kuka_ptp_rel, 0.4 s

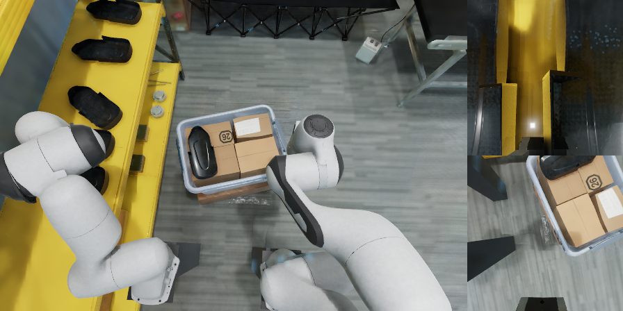R joints 16 -31 -14 -160 -11 130 -25, 351 -237 303, 2 -2 -100, 99 -15 2, 0. L joints 20 37 21 -123 -30 154 21, 398 635 58, -1 0 -100, 100 -3 -1, 5. Camera 72 -49 1120, 33 2 -94, 6 -100 0

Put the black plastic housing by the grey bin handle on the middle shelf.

R: PTP_REL {A1 2.12, A2 0.92, A3 -2.22, A4 0.29, A5 -0.69, A6 0.67, A7 -7.67}
L: PTP_REL {A1 1.04, A2 2.77, A3 -1.33, A4 1.32, A5 -1.19, A6 1.43, A7 0.42}
L: GRIP(29.0)
